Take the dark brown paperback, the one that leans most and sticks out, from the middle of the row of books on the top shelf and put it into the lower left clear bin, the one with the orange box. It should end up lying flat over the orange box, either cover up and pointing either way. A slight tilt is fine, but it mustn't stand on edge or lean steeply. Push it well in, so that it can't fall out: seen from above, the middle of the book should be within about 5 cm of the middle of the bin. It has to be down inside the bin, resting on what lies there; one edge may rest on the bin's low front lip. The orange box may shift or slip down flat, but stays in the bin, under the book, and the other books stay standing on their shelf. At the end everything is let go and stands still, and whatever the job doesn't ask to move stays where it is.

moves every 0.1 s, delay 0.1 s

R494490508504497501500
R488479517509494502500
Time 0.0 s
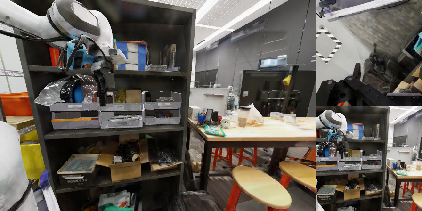C511 R447521344511596474434527571088e383462257

R479465528515491503500
R473454535519488504500
R469445539523486504500
R466441542525484505500
R465439544526483505500
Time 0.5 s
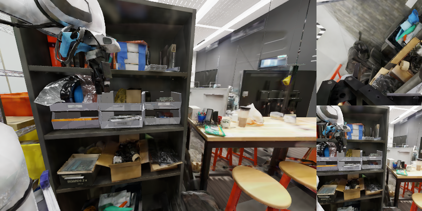C511 R439509356510599492426513566088e385463253

R465439544526483505500
R466439544526483505500
R466439544525483506500
R466439545525483506500
R466439545525483506500
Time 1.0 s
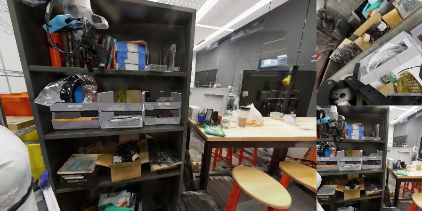C511 R426487373503596526414489550088e389464248

R466439546525482505500
R466439546524482505500
R466439547524482505500
R467439548524482505500
R468441547523483505500
